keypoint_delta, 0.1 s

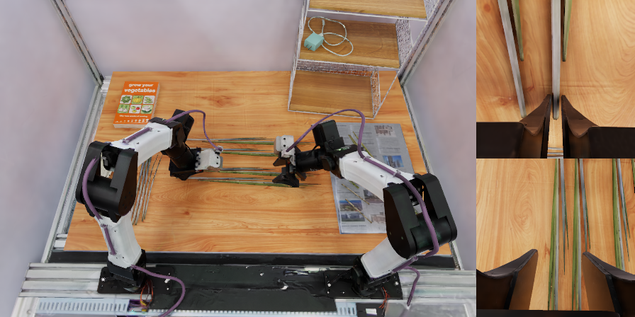R 96 868 460, -87 49 9, 5 -9 99, 46. L -184 942 486, 25 97 -4, -4 -3 -100, 6. Camera 960, -2 86 50, 100 2 0

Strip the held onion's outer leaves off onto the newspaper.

R500500500500500496500500504 L500439497500500505499500496
